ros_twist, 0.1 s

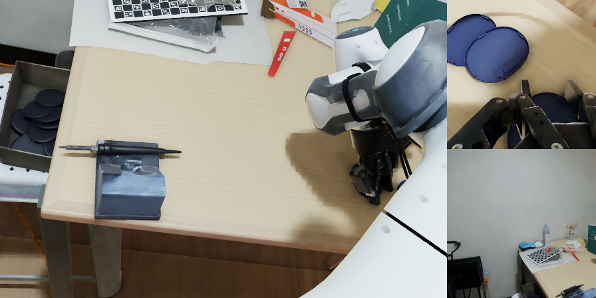R 310 -512 14, -61 -28 -74, -40 92 -2, 43. Camera 39 193 867, 42 -40 -82, -34 -90 26

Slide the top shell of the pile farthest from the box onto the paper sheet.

twist: {linear: {x: 0.084, y: 0.040, z: 0.001}, angular: {x: -0.01, y: -0.05, z: 0.25}}
gripper: {position: 0.042}
